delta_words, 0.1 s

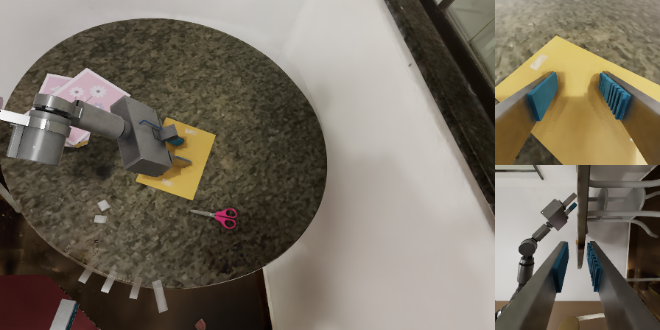R -125 666 65, 12 1 99, 0 100 -1, 23. L 29 648 400, 67 69 26, 36 0 -93, 50. Camera 666, 24 83 50, 96 -28 0

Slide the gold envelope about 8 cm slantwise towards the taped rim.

R right 2 down 1 near 2 tipaway 0 close 1 L down 2 tipaway 0 close 1
